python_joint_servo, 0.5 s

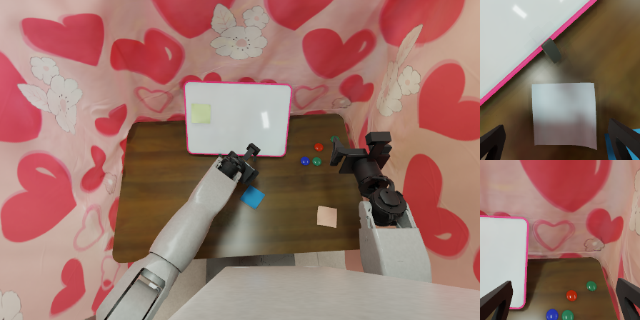R joints 31 -4 -3 127 -4 -26 0, 445 -248 374, 94 0 -34, 1 -100 2, 89. L joints 1 14 -31 -80 -8 46 19, 478 43 61, 33 -27 -90, -68 -74 -3, 89. Torso joints -61. Base. Head 0 69. Camera 160 60 957, 37 0 -93, -1 -100 0
right.servo_j([0.545, -0.078, -0.047, 2.214, -0.072, -0.450, -0.002])
right.gripper.move(0.089)
left.servo_j([0.018, 0.240, -0.547, -1.389, -0.132, 0.802, 0.333])
left.gripper.move(0.089)
torso.move(-0.061)
base.move(0.000, 0.000, 0.000)
head.move(0.000, 1.199)

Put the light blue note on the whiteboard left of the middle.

left.servo_j([0.034, 0.214, -0.554, -1.327, -0.131, 0.763, 0.317])
left.gripper.move(0.090)
base.move(0.000, 0.000, 0.001)
